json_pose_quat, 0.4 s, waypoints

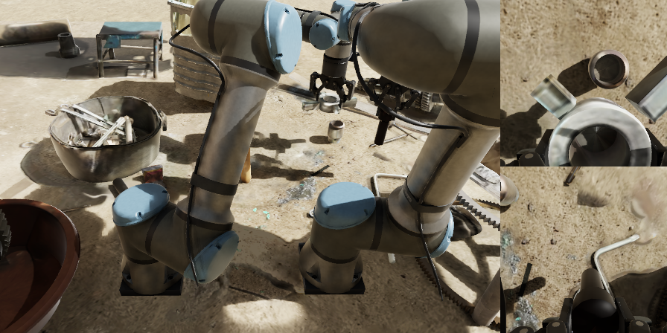R 358 -405 232, 0 0 -100, -50 -87 0, 40. L 532 -283 161, 0 -1 -100, -51 -86 1, 74. Camera -561 1 764, 79 -2 -62, -1 -100 1
{"right": {"position": [0.358, -0.405, 0.232], "rotation": [0.000, 0.966, -0.260, -0.001], "gripper": 0.040}, "left": {"position": [0.532, -0.283, 0.161], "rotation": [0.004, 0.964, -0.265, 0.001], "gripper": 0.074}}

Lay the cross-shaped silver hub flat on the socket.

{"right": {"position": [0.358, -0.405, 0.231], "gripper": 0.019}, "left": {"position": [0.538, -0.311, 0.164], "rotation": [0.000, 0.966, -0.260, -0.002], "gripper": 0.053}}
